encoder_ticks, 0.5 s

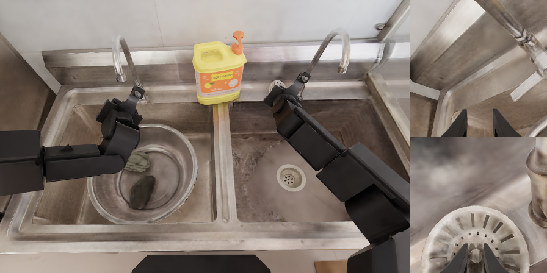R joints -56 33 61 -73 -99 -47 1, 669 -286 242, 87 -11 -48, -33 -85 -41, 12. L joints 80 -35 -114 99 22 65 -70, 568 223 323, 88 34 -33, 0 -69 -72, 21. Camera 154 -41 836, 50 1 -87, -1 -100 -2
1411,2429,2747,1218,925,1512,2065,12,2963,1652,746,3173,2303,2791,1257,21

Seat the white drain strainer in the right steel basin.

1412,2433,2746,1209,925,1512,2063,7,2964,1652,748,3181,2302,2789,1257,22
